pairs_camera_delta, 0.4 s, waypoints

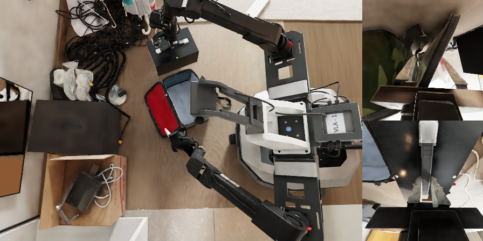R -50 -410 1069, -1 19 98, -38 -91 17, 19. L -57 41 1129, -54 -51 67, -84 38 -39, 59. Camera 1193, 0 -18 -98

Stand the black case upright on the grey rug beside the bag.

R: position x=+3 y=-2 z=+0 rotation rx=-0.3 ry=+0.3 rz=-0.3 grip=-19 | L: position x=+0 y=+0 z=+0 rotation rx=-0.3 ry=-0.2 rz=-0.3 grip=+1
